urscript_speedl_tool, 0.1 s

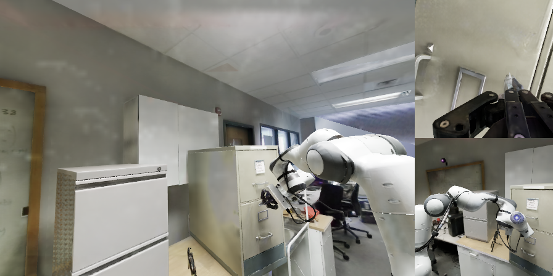R 308 313 1033, -57 60 56, -47 -80 37, 0. Camera 729, 0 -10 100, 100 3 0

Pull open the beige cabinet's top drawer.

speedl(in_tool([-0.059, 0.105, -0.176, -0.23, -0.06, 0.25]), a=5)
rq_move(141)
